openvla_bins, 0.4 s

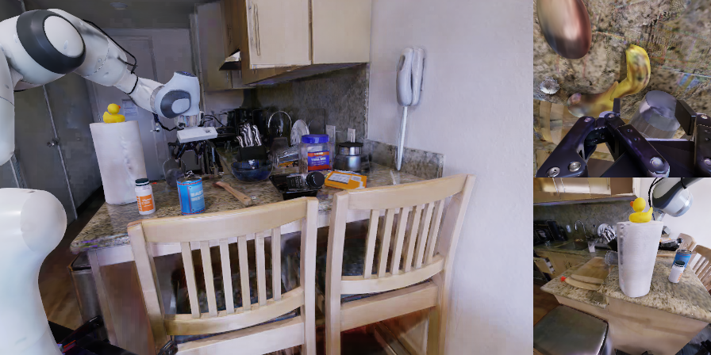R -308 -54 1103, -13 83 54, -84 20 -51, 64. Camera 330, -6 -96 -27

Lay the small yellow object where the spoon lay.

127 128 128 129 128 129 184
